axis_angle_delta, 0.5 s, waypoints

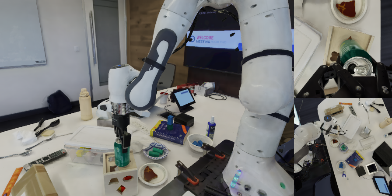R 414 224 217, -1 -1 -100, -97 26 0, 62. Camera -98 565 661, 69 -64 -34, -67 -74 2

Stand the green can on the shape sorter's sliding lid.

position: 0.9 0.7 -0.2; rotation: 0.91 -0.42 0.07 1.1; gripper: 2.1
